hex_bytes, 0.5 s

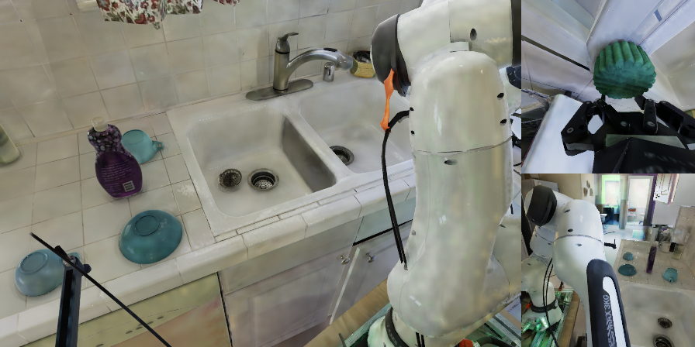R 643 623 811, 29 81 51, -87 -1 50, 68. Camera 659, 0 71 70, 100 0 0

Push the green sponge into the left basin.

97F7E36FCA68822BAC3A4
